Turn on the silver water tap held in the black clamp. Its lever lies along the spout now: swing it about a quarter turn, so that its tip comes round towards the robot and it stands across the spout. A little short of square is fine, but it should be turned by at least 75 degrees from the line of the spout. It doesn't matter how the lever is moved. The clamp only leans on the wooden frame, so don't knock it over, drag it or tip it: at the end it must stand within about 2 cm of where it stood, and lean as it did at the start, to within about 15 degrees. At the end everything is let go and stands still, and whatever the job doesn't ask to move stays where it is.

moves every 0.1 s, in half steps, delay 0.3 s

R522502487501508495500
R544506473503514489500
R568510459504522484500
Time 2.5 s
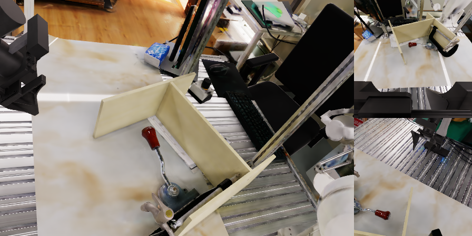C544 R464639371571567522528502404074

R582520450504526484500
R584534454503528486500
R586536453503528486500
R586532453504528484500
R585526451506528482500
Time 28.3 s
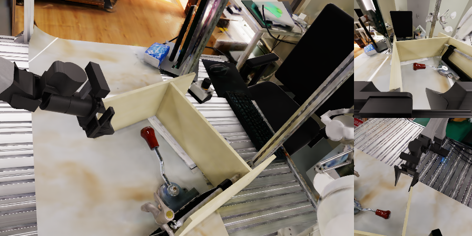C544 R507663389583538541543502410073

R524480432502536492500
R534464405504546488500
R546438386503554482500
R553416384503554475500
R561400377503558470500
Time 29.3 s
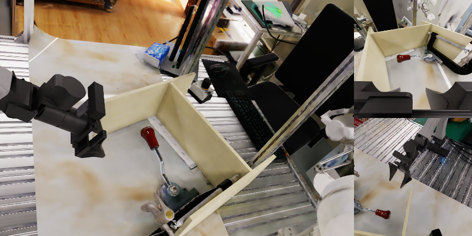C544 R506671374586548519521503402073

R566374416503540463500
R560380426502536464500
R571378408502542464500
R560392422501536467500
R562400413500540469500
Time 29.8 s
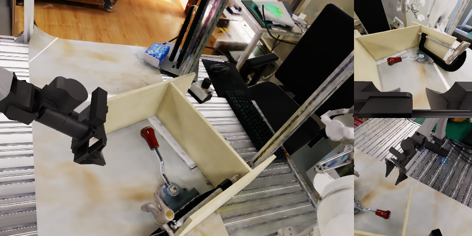C544 R509668367588547509509502400073

R569412402501546471500
R581416390500554472500
R582420388500554472500
R581422383500558472500
R581424383500560472500
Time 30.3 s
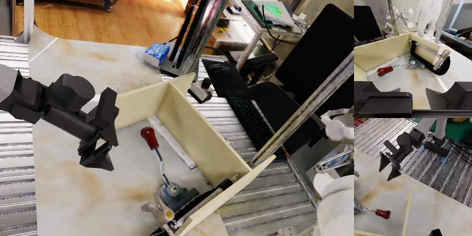C544 R516661359590542497496501400073

R571424394498556473500
R568430396498558473500
R560434398498560473500
R555436406498556473500
R548440410498554473500
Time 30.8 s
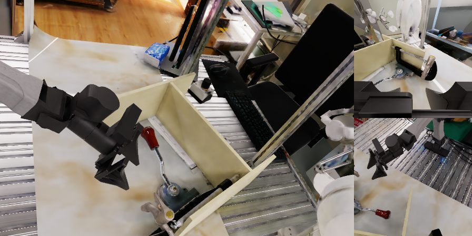C544 R528660347588541475473500404073

R541440412499552475500
R541438417498550473500
R534438421498544473500
R528438427498540473500
R526440431497536476500
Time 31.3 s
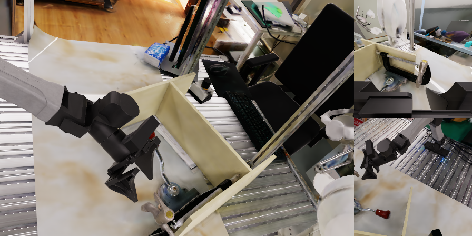C544 R536661340581539457454499411073

R527438432498536473500
R526438435498534473500
R524440436498530473500
R524440436497526476500
R522438440497522476500
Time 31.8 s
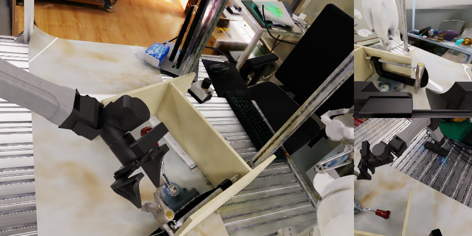C544 R539661337576538448444499417073

R520436441496522474500
R518434445498520473500
R518434449498520473500
R519434451498520473500
R519434451498520473500
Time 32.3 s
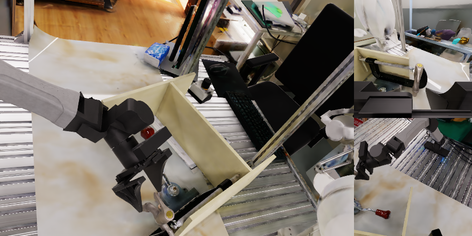C544 R540662335574539445441498419073

R517438455496518474500
R514452468498512478500
R511468487500506484500
R508480502501502490500
R507486508500498493500
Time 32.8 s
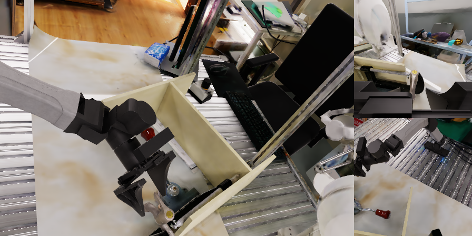C544 R542657329572534440436501423073

R505492509
R502494508
R499500505
R498502504
R497504502
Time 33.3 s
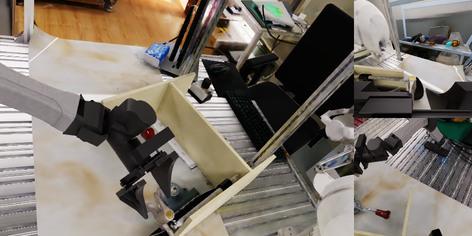C544 R543654328573529438434505425073

R497504502
R497504502
R497504502
R497502502
hold
R498496501
R497494499
R497494499
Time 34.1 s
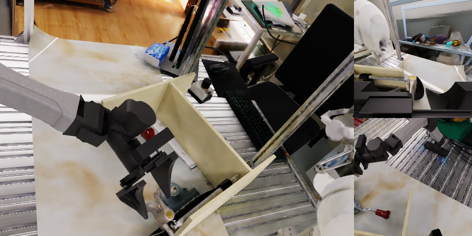C544 R543655328573529438434505425073

R499494498
R500492500
R500490500
R499490505500500500460
R498490508500502500460
R498490508500502500460
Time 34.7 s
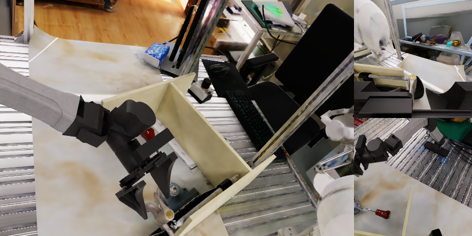C544 R543656328573529438434504425073

R496488509500502500462
R495488510500502500483
R494488506500502500495
R494488506499502498495
R492486507499502498495
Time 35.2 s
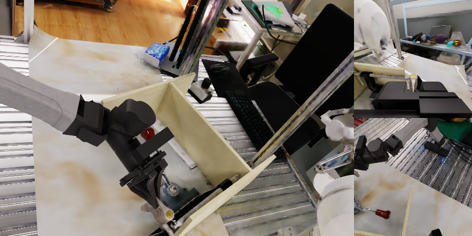C544 R543656329573530439435504424005

R492488507
R491488508
R492486507
R491486505
R493486504
R493486504
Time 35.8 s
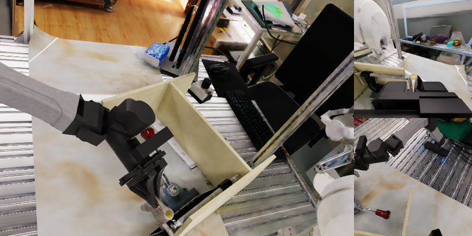C544 R543656329573530439435504424005

R493486504
R493486504
R495486503
R497486502
R497486499
R497486499
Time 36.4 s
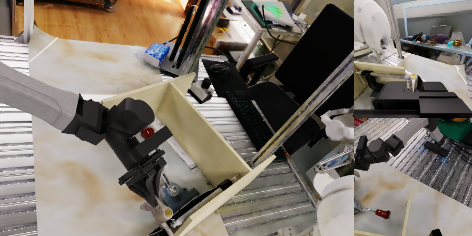C544 R542656330573530439435504424005

R499486498
R501486497
R501488497
R501488497
R501488497
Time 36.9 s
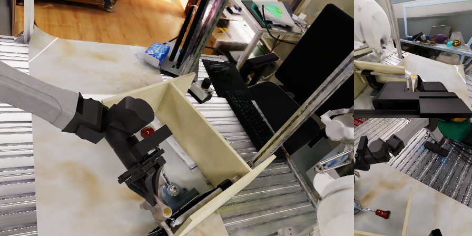C544 R542656330573530439435503424005

R501488497
R501488497
R503498501499498494495
R504508502497492490495
R504508502498482489495
R506506499501474490495
R511504498504464491495
R513504494505458490495
R514504492505452490495
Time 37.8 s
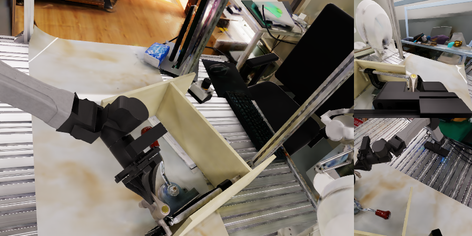C544 R540656331576528441438504422005

R514504492504450488495
R513504490504448488495
R511504491504446488495
R511504491506444487495
R509506492506444487495
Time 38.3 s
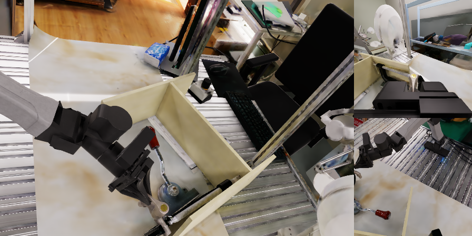C544 R539656331588527460456510411005

R508506493505444485495
R508506493505444485495
R506506494503444486495
R506506494503442486495
R508508493504442484495
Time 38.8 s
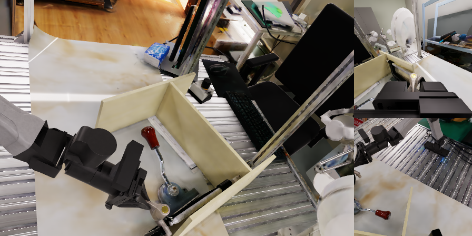C544 R538656328596525488483517403005

R510508494505440481495
R517506497505440481495
R519506496504438479495
R517506497504438479495
R513508502504436479495
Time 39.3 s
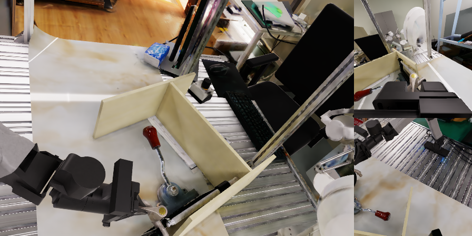C544 R537657325597522514509523403005

R512508504504436479495
R509508506504436479495
R506508510502438480495
R501510513503440482495
R501510513501444483495
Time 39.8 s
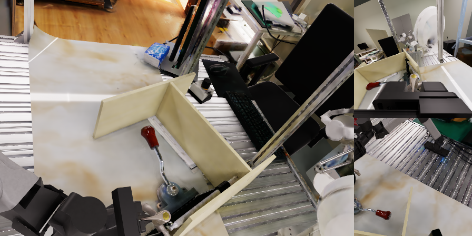C544 R539657321591514540535527410005

R501510509501448483495
R497510511501458486495
R495508515499468487495
R491508517498474489495
R491508517498476489495
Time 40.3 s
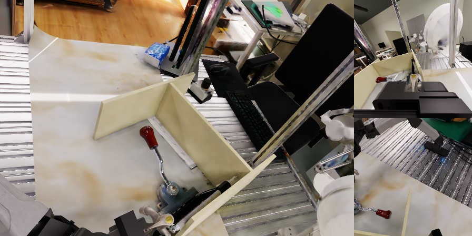C544 R541657318580508559555528421005

R491508517497476488495
R491508517497476488495
R491508517498478489495
R491508517497482490495
R491506517499486494495
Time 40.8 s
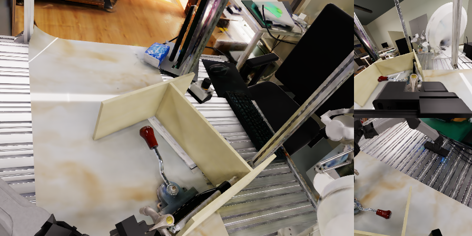C544 R542657318578507562558528424005

R493506516498490497495
R496506512500492500495
R497506511
R498506508
R500504507
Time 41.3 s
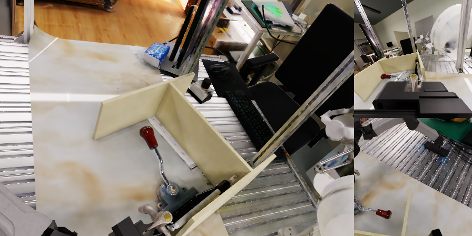C544 R541657319574503568565524428005

R500504507
R500504507
R500504504
R500504504
R500504504
R500504504
R500504504
R500504504
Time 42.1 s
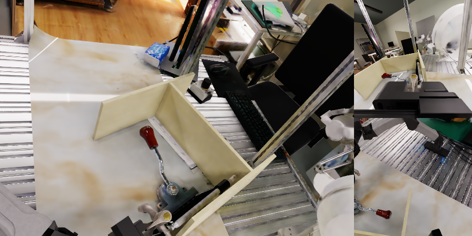C544 R541657319573503569566524429005

R500504504
R500504504
R499508505500500500495
R499512505
R496512509497500499495
R495512510495500496495
R492514514494502494495
R490514515492504495495
R489512516493506497495
